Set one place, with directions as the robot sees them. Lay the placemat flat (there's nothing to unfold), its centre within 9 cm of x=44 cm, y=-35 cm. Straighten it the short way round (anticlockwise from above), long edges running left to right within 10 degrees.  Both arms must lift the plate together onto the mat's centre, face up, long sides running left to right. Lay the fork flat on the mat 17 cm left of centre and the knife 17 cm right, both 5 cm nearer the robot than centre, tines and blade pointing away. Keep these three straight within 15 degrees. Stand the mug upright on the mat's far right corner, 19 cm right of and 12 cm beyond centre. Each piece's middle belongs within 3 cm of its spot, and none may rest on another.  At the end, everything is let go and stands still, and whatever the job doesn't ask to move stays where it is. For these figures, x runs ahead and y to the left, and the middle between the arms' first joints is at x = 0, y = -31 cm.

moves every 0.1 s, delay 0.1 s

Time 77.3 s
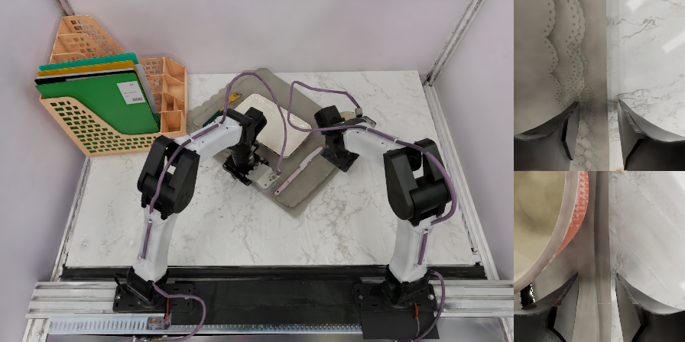C560 R556734392534586538573501432035 L481735382513599490432501427036

R502498492496500499494 L498500496498500501493
R502498493496500499473 L498500495498500502472
R502498493496500499476 L497500494497500502476
R501499494497500499483 L497500494497500502484
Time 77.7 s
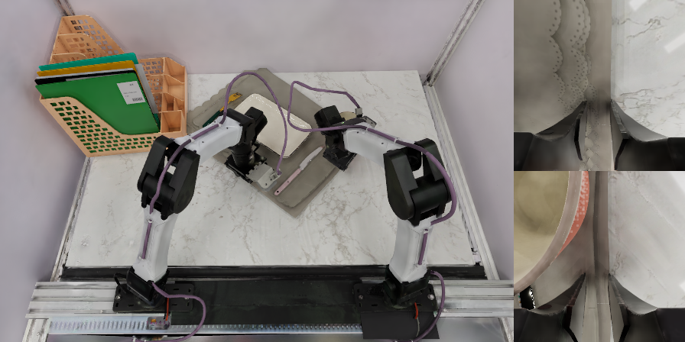C560 R557734391536586536573498432009 L480735381511599489432499427009

R497498498
R498498499
R498498499
R498498499499501501491 L501500499499501500491
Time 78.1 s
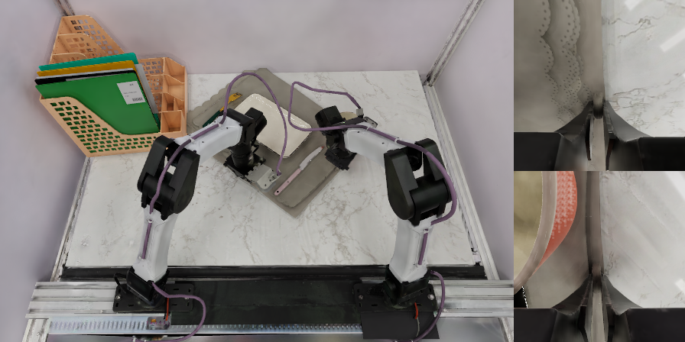C560 R557734391536586536573498432009 L480735381511599489432499427009

R498498499499500501491 L501500499499501500491
R499498499499500501492 L501500499499501499491
R498498500
R498498500
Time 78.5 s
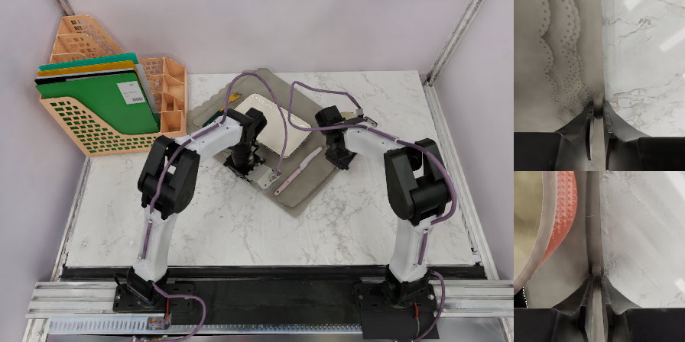C560 R557734391536586535573498432009 L480735381511599488432499427009

R499496500 L502497499
R500494500 L502495498
R505491502500498501492 L509492495499499499491
R511488504500496501492 L515489493500497499491
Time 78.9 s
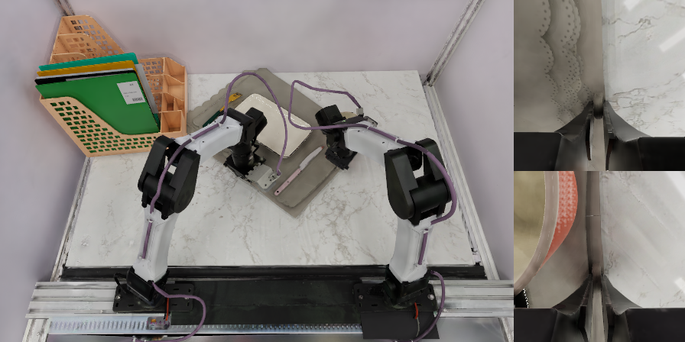C560 R557734391535587535573498432009 L480735381511599488432498427009

R521487507501492501492 L528487487500493499491
R530485510501489500492 L540487481500490499491
R538485513502486499492 L550490478500487498491
R541487514503485498492 L555492477501486497491
